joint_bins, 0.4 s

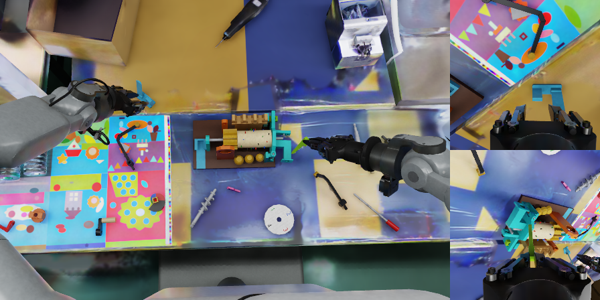R joints 33 7 -103 112 -85 15 8, 412 -194 187, 41 60 -69, -46 78 42, 10. L joints 147 45 -66 -79 89 -7 -10, 576 251 97, 38 -34 -86, 67 75 0, 40. Camera 136 23 1135, 26 -1 -96, -3 -100 0

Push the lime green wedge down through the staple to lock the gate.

131 146 126 113 80 113 150 0 128 128 128 128 128 128 128 114
